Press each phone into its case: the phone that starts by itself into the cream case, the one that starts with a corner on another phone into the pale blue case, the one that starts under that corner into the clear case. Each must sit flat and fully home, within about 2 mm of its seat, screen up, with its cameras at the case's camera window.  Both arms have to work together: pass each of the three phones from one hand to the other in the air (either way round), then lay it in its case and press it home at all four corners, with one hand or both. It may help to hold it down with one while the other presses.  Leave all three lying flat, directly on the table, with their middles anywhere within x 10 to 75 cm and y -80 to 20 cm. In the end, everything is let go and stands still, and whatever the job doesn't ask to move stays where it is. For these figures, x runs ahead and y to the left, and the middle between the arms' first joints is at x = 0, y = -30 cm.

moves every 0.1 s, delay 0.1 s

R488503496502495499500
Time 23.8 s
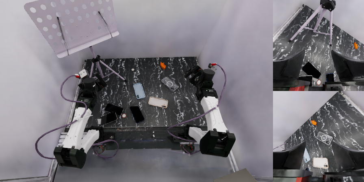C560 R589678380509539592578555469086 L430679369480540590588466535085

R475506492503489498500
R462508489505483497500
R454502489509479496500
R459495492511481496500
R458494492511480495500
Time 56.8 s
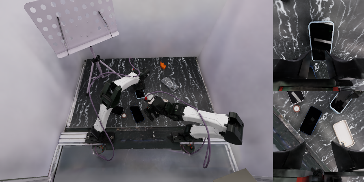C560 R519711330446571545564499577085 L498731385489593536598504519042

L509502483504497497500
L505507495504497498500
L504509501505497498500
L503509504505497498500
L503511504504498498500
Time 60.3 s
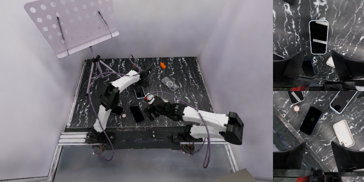C560 R519711330446571545564499577085 L501720384490591539598501522084

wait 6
L498497489498500499500
L497494477496499498500
L494496463491497497500
L491494451488495495500
L493488448487494493500
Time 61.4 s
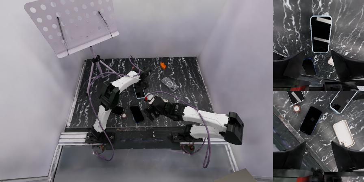C560 R519711330446571545564499577085 L499723379489594533597503522084

L495488445487493492500
L496491444486493492500
L495497443484493493500
L494500443483492493500
L495501446484493493500
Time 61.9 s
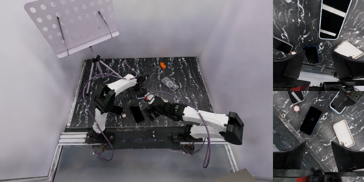C560 R519711330446571545564499577085 L496723364493598518596502528084

L496501450486493493500
L498498459489494494500
L500498466491495494500
L501499473493496494500
L501500476494496495500
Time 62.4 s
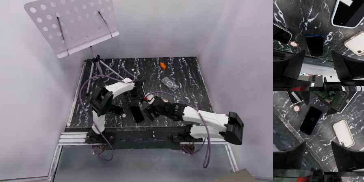C560 R519711330446571545564499577085 L493726348497600500594503534084

L502499480496497495500
L502497483497497496500
L502496486498497496500
L502497487499498497500
L502499487499498497500
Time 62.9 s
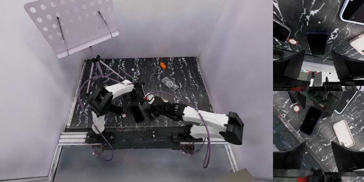C560 R519711330446571545564499577085 L492729344499600494593503537084

L501501487500499497500
L501499489500499497500
L502496491500499497500
L503494493501499497500
L502493493
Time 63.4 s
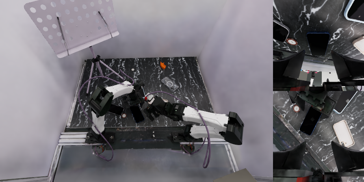C560 R519711330446571545564499577085 L492731342500600493593503537084

L502493493
L501493492
L501494493
L501496495
L500500497
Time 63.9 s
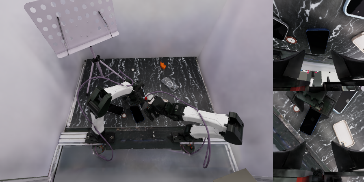C560 R519711330446571545564499577085 L493729341502600494593500537084

L499502499
L499502499
hold
hold
L499509501499500500500
L499515501498501500500
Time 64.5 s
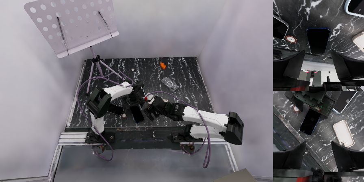C560 R519711330446571545564499577085 L493729340502600494593500538084

L499515501
L500517501
L500520501497502501500
L499519500497502501500
L498519500497502502500
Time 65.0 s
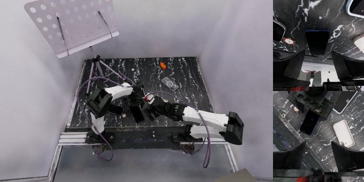C560 R519711330446571545564499577085 L493732340503600493593500538084

L498517500498502501500
L498514501
L497515501
L497515501498502502500
L497516500498502502500
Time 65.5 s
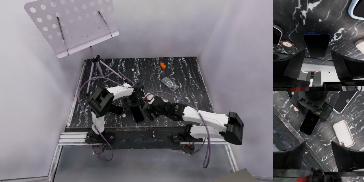C560 R519711330446571545564499577085 L494735340503600493593500538084

L497515500498502502500
L496513500
L497512500
L497511500
L496510500498502502500
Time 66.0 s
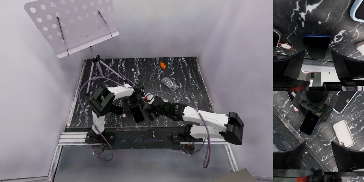C560 R519711330446571545564499577085 L494737340503600493593500538084

L496510500498502502500
L496509499498502502500
L496508500
L497504501
L498501501
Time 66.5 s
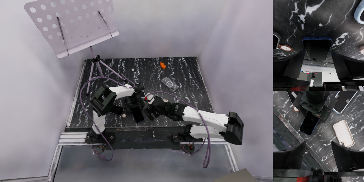C560 R519711330446571545564499577085 L493739340502600491593502536084

hold
hold
hold
hold
hold
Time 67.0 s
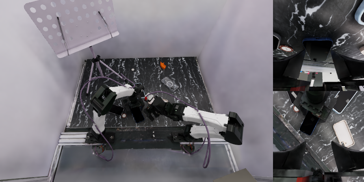C560 R519711330446571545564499577085 L493739340502600491593502536084

hold
hold
R500496492 L500500500500499500470
R500491484 L500500500500499500470
R498484474 L500500500500499500479
R496477468 L500500500500499500484
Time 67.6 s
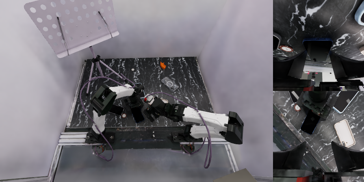C560 R518711327446571544562499578085 L493739340502600491593502536071

R491480478 L501488500500496500484
R490489489500504500500 L501477499500493500484
R493499502500505498500 L503464496501486500490
R494505506500504497500 L506452494502479500490
R496503504 L511445492503476499490
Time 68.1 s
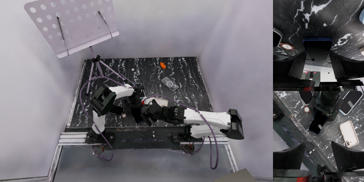C560 R513705321444571544562500579085 L492737339500599490591504542071

R498499503 L515446490504476498490
R498496503 L515456488503480499490
R498495503 L514465485502483499490
R498495503 L513471486501485500490
R498495503 L513473489502487499490
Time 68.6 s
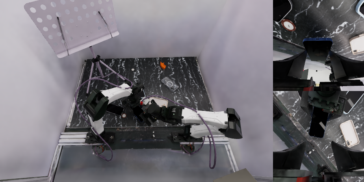C560 R513707321446572544562499578085 L495725336502600493578503563071

R499496502 L512474491502489498490
R499498502 L512474493503490497490
L510476496503493497490
L511477495503494497490
L511478494503495497490
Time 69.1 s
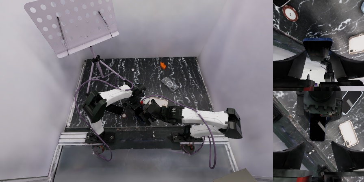C560 R512706322446571545563499578085 L497722333502600492569504572071

L513478493503495497490
L512478494503496496490
L510479496503497496490
L509480498503498496490
L508481499503499496490
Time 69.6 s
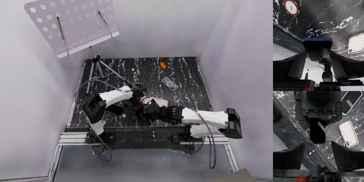C560 R512706322446571545563499577085 L498721331501600493565505575071

L508482498503500497490
L508482498503500496490
L507483499503501497490
L504489500502500498490
L501496500
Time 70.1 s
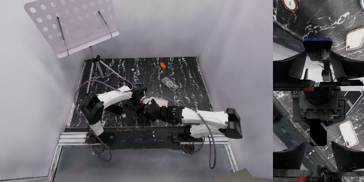C560 R512706322446571545563499577085 L500717331504600495565501576071

L500502500
L499503500
L500503500
L500503500
L500503500
L500503500
L500503500
L499503500
L499503499
L500503499
R498505501500500501500 L500503500
R495510504 L499503500
R493515505500499502500 L499502500
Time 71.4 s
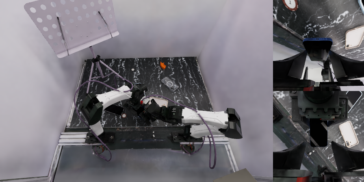C560 R512705322445570545563499577085 L500716330504600496565500576071

R494521505
R498521503500498499500
R500519501500497499500
R501517499500497499500
R503516499500497499500
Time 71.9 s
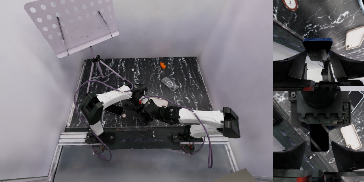C560 R509709324443568546564501577085 L500716330504600495565501576071

R503516499499497498500
R504517499499497498500
R504517498499497497500
R505517497499497497500
R505515497499497497500
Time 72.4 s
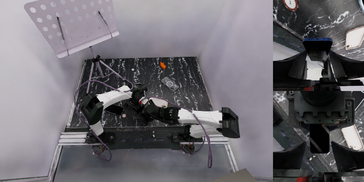C560 R508711324442567546563501577085 L500716330504600495565501576071

R505514498500498497500
R505513497500498497500
R505513498500498497500
R506513498500498496500
R506512498499498496500
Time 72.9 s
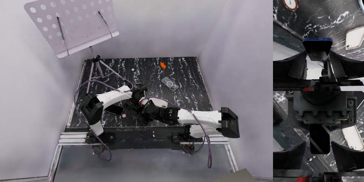C560 R508712324442567546563502578085 L500716330504600495565501576071

R506510497499498496500
R504506498
R503504498
R502502499
hold
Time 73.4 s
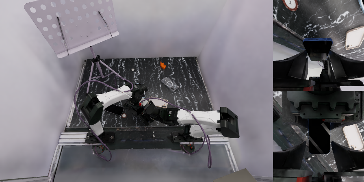C560 R509714323443569545562500579085 L500716330504600495565501576071

hold
hold
hold
hold
R501500500500500500470
R500500500500500500470
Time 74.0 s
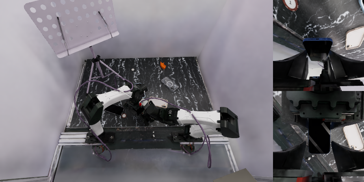C560 R509715323443569544562500579081 L500717330504600495565501576071

R500500500500500500479
R499499500500500501485
R499499499500500501485
R499499499500500501485
L501500500500500499514
L501500500500500499514
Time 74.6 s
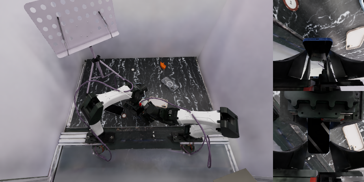C560 R510715323444569545562500579072 L500717330504600495565501576072

L501500500500500499513
R498497501
R496495501
R496495501
R496495501
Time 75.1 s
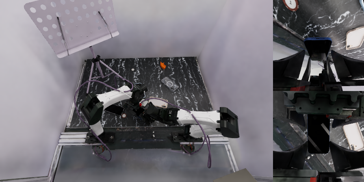C560 R511716323444571544561499579072 L500717330504600495565501576084

R496495502 L497490503
R496495502 L494481505
R506497506501499502490 L483477510500499500500
R515499509 L473474516501498500500
R524502517501494501490 L461480517502496499500
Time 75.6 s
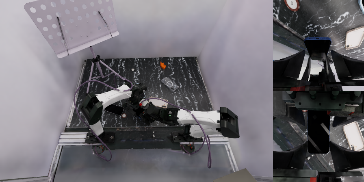C560 R511716323444570544562500579072 L498715332504600494564502577084

R528506522501490499490 L455485515502495499500
R527508523500486498490 L451493511501495500500
R516508513500486498490 L463497506500497501500
R513508511500483499490 L464502505499497502500
R513508512500481499490 L463505505499497501500
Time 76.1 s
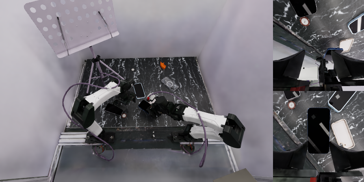C560 R522717334443570543560500580072 L483712338506600496556500583084

R518509519500480500490 L455507507500495501500
R513507515500484500490 L465503507501497500500
R511511512499481500490 L468504508502498499500
R510512512499479500490 L467507509503497499500
R515512517498479500490 L458512510502495500500
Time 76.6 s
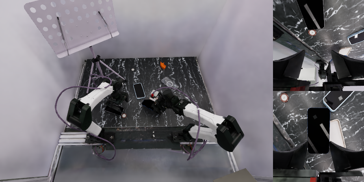C560 R530719341440571537552499586072 L471714339505600494550503587084

R510507515500483501490 L467507508502497500500
R504502512500482502490 L469508510503498500500
R501499510501482504490 L469511510503498500500
R503501511499483504490 L465514509503497500500
R505502508498486503490 L469512508503497500500
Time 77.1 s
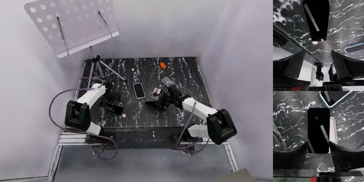C560 R537725349437573528540499592072 L458719342506600494542503591084

R502502503498487503490 L476511508504499500500
R499500499497488503490 L481510507504500500500
R498500498497489503490 L484509507503500501500
R497500498496491503490 L486508506
R497500496496492504490 L488507506502500501500
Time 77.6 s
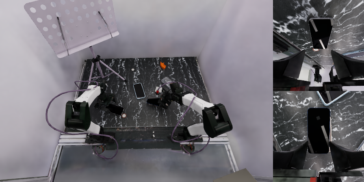C560 R541727354436573524532497595072 L448725343506600495536502593084

R497499495496493504490 L489506504
R497499495496494504490 L491508503
R496500495495494504490 L492509502
R496500496495495504490 L492511502
R496500496495495504490 L492511501
